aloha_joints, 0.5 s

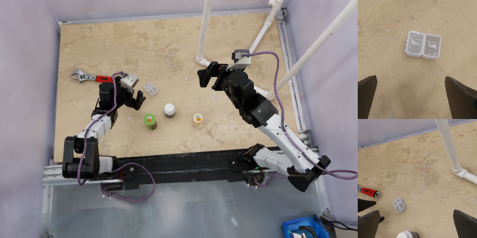R joints 38 61 68 -28 17 34, 293 -119 328, 89 31 -35, 14 -89 -43, 87. L joints -8 79 30 16 29 15, 333 184 79, 65 -58 -49, -65 -76 5, 83. Camera -123 19 1215, 27 -1 -96, -6 -100 -1
[-0.136, 1.384, 0.522, 0.274, 0.507, 0.266, 0.96, 0.658, 1.062, 1.189, -0.490, 0.302, 0.590, 1.00]

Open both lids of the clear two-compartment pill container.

[-0.161, 1.475, 0.490, 0.436, 0.583, 0.320, 0.95, 0.658, 1.062, 1.189, -0.490, 0.302, 0.590, 1.00]
